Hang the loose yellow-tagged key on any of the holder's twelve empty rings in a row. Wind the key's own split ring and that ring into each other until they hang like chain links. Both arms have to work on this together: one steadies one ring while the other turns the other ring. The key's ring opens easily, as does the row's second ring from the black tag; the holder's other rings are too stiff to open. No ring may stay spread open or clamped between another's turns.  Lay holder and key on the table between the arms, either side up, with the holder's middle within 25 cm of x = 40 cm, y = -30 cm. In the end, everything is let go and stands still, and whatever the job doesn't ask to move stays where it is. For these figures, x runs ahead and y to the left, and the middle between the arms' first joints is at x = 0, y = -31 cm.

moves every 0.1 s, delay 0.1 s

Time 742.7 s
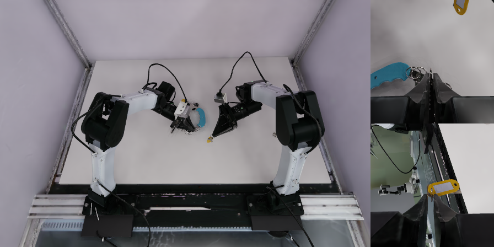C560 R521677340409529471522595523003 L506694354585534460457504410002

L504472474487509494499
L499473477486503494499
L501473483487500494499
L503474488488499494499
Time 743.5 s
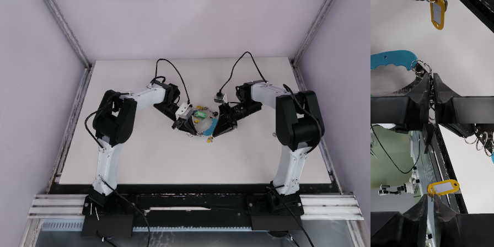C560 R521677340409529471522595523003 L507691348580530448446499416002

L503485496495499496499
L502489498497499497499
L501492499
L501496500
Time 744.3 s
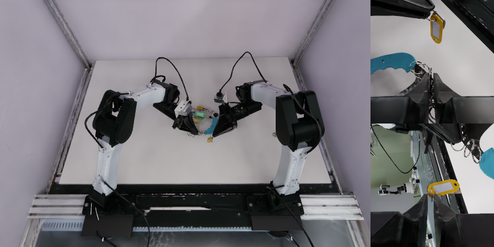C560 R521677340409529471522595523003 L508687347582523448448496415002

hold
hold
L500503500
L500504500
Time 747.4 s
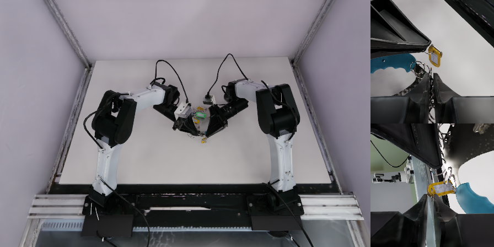C560 R516687344413528458517595526003 L508689347583523449447499415002

R500500496 L499507499
R500500498 L499507500
L499506499
L499506499
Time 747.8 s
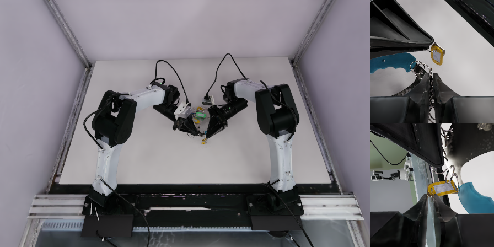C560 R516687343415529456518595527003 L508690347583523449447499415002

L499504499
L499503499
L499502499
hold
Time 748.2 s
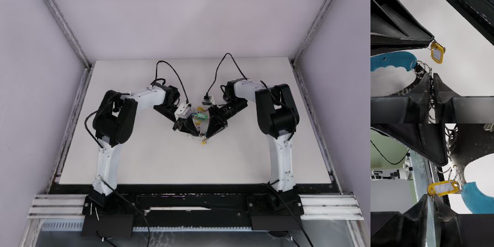C560 R516687343415529456518595527003 L508691347583523448447498415002

hold
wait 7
R499498499505497502498 L500500499501501501499
R498497498509494504498 L499500498
R498496497513492506498 L499500497503502501499
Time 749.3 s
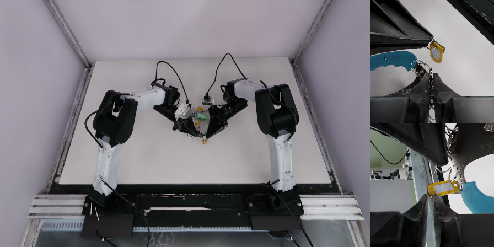C560 R516687343415529456517594530003 L508691347582524448447498415002

R498496495514490506498 L499499496503503500499
R499497494515489506498 L500498496504503500499
R499496494516489506498 L500497496505503500499
R499496494516489506498 L500497497505503500499
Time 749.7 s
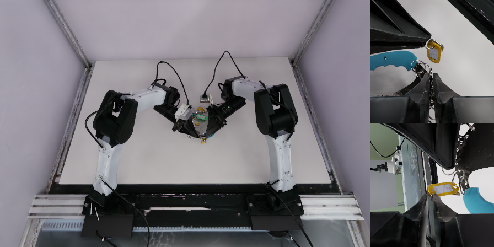C560 R515686343417530453509590542003 L507692346581526447446498416002

R499496494516489506498 L500496497506504499499
R499495495517489506498 L500495497506504499499
R499494496518489506498 L500494497506504499499
R497495496518488506498 L501494497507504498499
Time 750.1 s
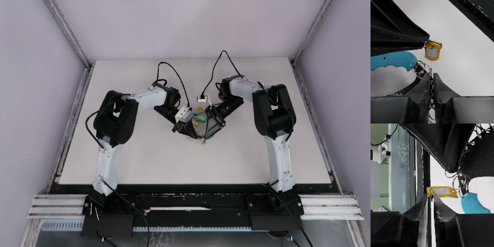C560 R514687342420532449499584555003 L507693345579528446444499417002

R495494497519488506498 L501493498507503498499
R494494498518489506498 L501492499506503498499
R493495498516491506498 L501491500505502498499
R495494500514493505498 L501491501505502497499
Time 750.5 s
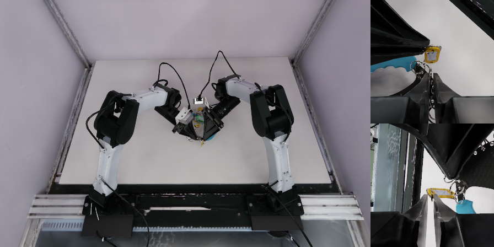C560 R512689341424536445488575565003 L507693344578530445442501419002

R494495502514494506498 L501490501504501497499
R493495503515494506498 L502490501504501497499
R493495503514494505498 L502490502504501497499
R495494503512495504498 L502491502504501498499
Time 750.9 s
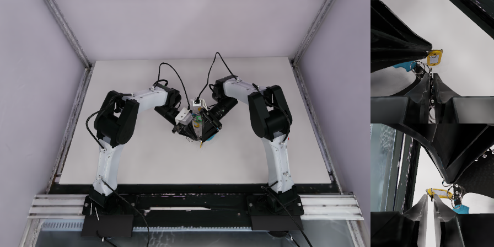C560 R511690340426537444482570570003 L507693343577530444441502419002

R497492503509497503498 L502491502503500498499
R499491504508498503498 L502491502503500498499
R499491503507499502498 L502491503503500498499
R499491503506499502498 L502493503
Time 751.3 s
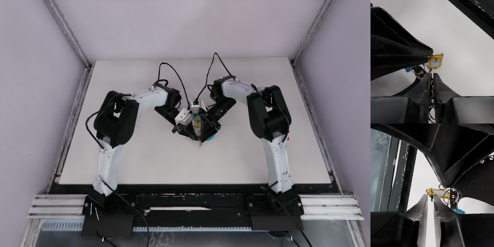C560 R510690341427538443480567571003 L507693343577530444441503420002

R499491503506499502498 L501496502
R499491502505500502498 L501498502
R499492502504500502498
R499495501 L501499502
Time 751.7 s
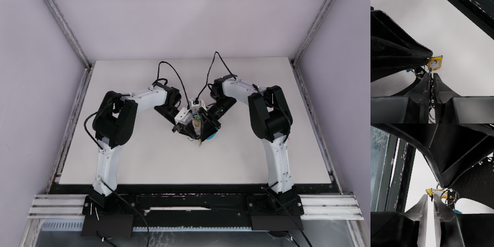C560 R510689341427539445479564574003 L507691344577530445441504420002

hold
R500503499
R500503499
R500503499
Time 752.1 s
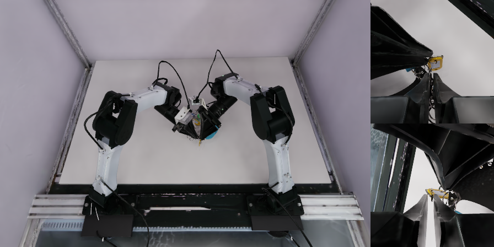C560 R510687342426540446478562575003 L507691344578531445441505420002

R500503499
R500503499
R500503499
R500502499
R500502499
R500502499
R500502499
R500502499
R500502499
R500502499
R500502499
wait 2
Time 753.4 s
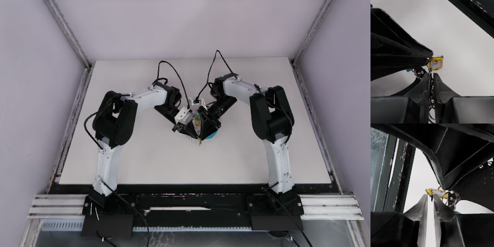C560 R510688342426540445478562575003 L507691344578531445441505420002

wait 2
R500500500
R500501501
R499502502
R499503502
R499501503
R499499503
